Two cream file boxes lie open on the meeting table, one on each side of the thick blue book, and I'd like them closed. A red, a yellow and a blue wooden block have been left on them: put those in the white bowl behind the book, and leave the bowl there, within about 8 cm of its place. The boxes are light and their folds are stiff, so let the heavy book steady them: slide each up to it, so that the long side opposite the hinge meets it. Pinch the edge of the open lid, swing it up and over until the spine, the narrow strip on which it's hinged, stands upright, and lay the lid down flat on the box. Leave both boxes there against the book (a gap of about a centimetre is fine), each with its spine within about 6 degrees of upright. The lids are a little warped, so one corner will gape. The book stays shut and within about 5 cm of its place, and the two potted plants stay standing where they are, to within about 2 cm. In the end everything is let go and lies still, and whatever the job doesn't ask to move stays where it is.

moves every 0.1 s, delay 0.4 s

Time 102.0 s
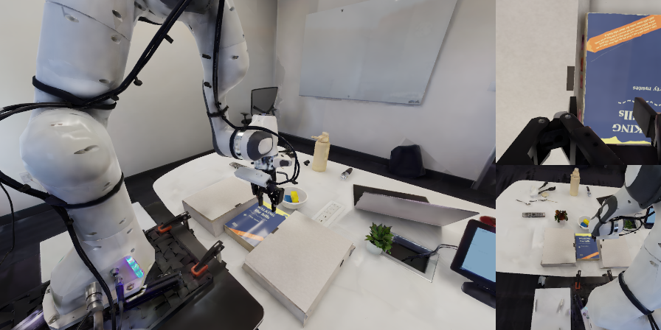C526 R516626406503599490428509569063e463469368

R478468508504501502511
R480472506503501502505
R483479503502500501506
R486484501
R489491498
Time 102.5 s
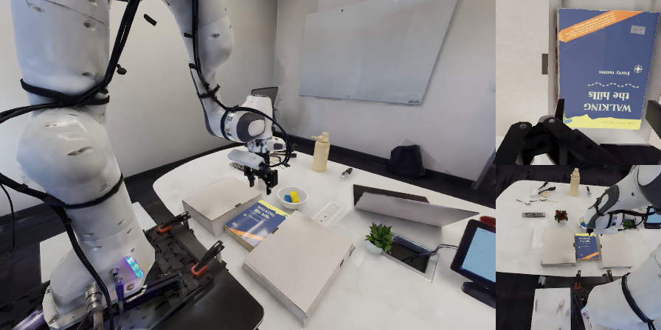C526 R510613414501600497428503569082e454461362

R491495495
R492498494
R493500494
R493500494
R494500495
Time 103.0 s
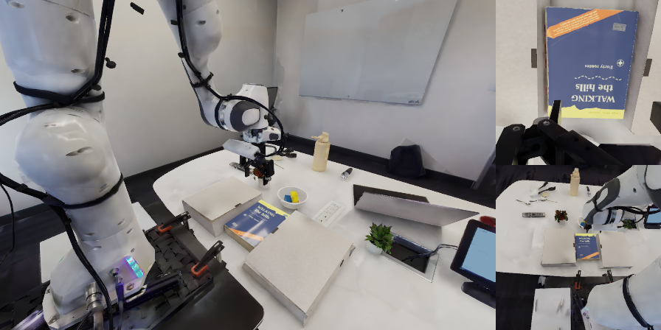C526 R507605417500600499428501569088e449458359

R495499496
R497499497
R498499498
hold
hold
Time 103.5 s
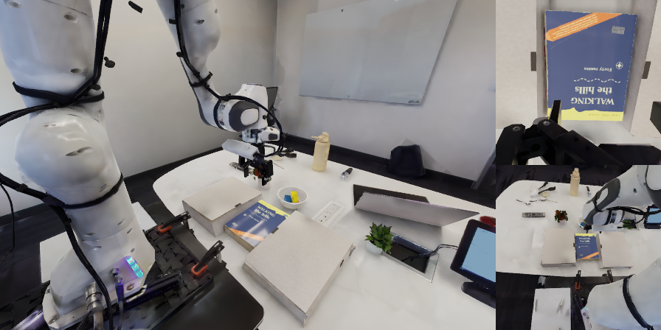C526 R505606417500600499428501569088e448458358

hold
hold
hold
hold
hold
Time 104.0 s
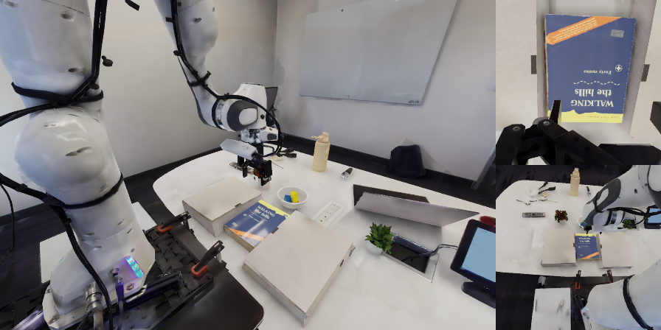C526 R505605416500600499428500569088e447457358

hold
hold
hold
hold
hold
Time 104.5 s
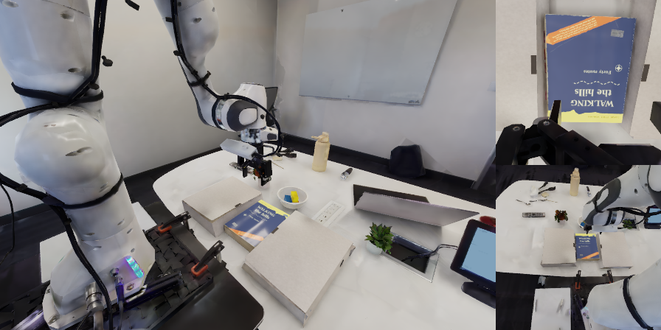C526 R505605416500600499428500569088e447457358

hold
hold
hold
hold
hold
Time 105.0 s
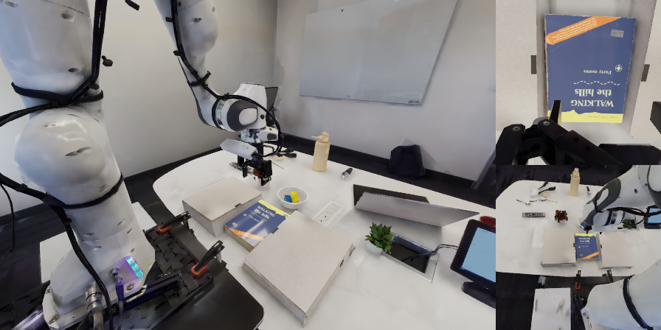C526 R505605416500600499428500569088e447457358

done
